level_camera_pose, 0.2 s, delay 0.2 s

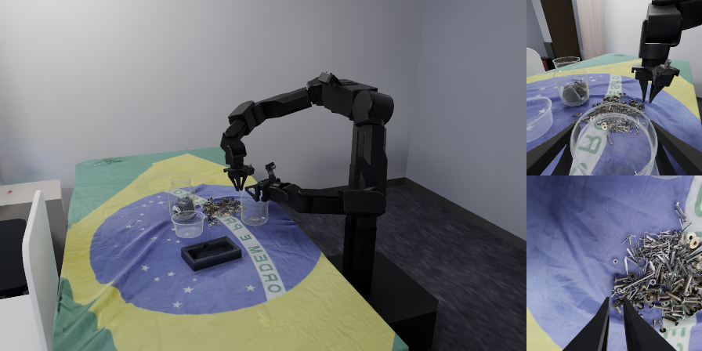R -102 724 1826, 8 99 -11, -78 -1 -63, 14. L -35 646 1648, -76 8 64, 64 -1 77, 73. Camera 796, 0 34 94, 100 0 0
R474681706508599489422499437014 L491662662424508564564499577073

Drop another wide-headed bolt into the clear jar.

R474687707508599489421500438015 L491662662424508564564499577066
